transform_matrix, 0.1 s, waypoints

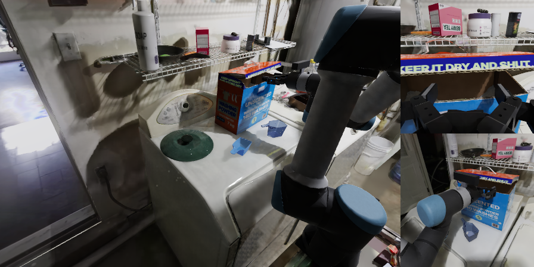R 541 -294 267, 99 1 -15, 1 -100 0, 85. Camera -3 519 560, 66 -50 -56, -59 -81 2
matrix: 0.149 0.006 0.989 0.541 0.002 -1.000 0.006 -0.294 0.989 0.001 -0.149 0.267; gripper: 0.085

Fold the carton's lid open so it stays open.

matrix: 0.141 0.018 0.990 0.558 -0.002 -1.000 0.018 -0.295 0.990 -0.005 -0.141 0.266
